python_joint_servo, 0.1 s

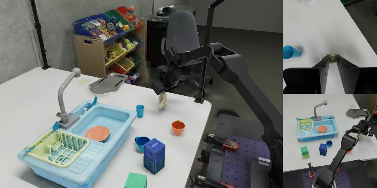R joints -45 156 127 -31 -9 -15, 461 -417 98, 45 -23 -86, -45 -89 0, 13. Camera 174 500 637, 35 -79 -50, -92 -40 0
arm.servo_j([-0.778, 2.724, 2.213, -0.546, -0.155, -0.270])
arm.gripper.move(0.013)

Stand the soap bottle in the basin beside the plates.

arm.servo_j([-0.776, 2.656, 2.248, -0.640, -0.158, -0.269])
arm.gripper.move(0.006)
